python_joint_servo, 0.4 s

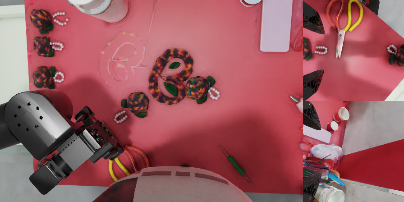R joints 58 -8 -49 -159 -30 44 32, 264 -351 255, 79 18 -59, 23 -97 0, 92. L joints -22 56 -67 -131 -52 -68 -91, 92 187 76, -8 9 -99, 77 64 0, 79. Camera 282 -24 870, -15 12 -98, -1 -99 -12
right.servo_j([1.019, -0.137, -0.855, -2.767, -0.516, 0.772, 0.557])
right.gripper.move(0.092)
left.servo_j([-0.387, 0.969, -1.176, -2.293, -0.911, -1.191, -1.580])
left.gripper.move(0.079)

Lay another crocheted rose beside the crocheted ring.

left.servo_j([-0.474, 1.086, -1.501, -2.341, -0.938, -1.434, -1.705])
